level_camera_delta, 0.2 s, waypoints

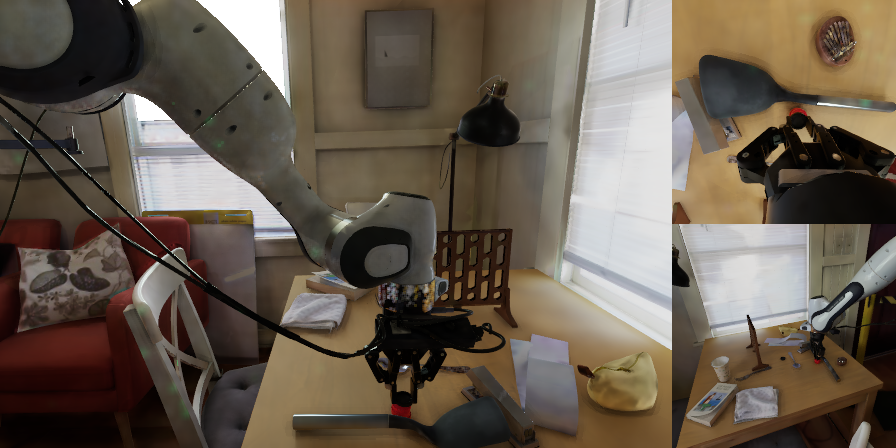R 104 416 509, -1 100 -1, -100 -1 -2, 31. Camera 458, -1 22 98, 100 3 0

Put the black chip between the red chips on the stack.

R497494499501500499490
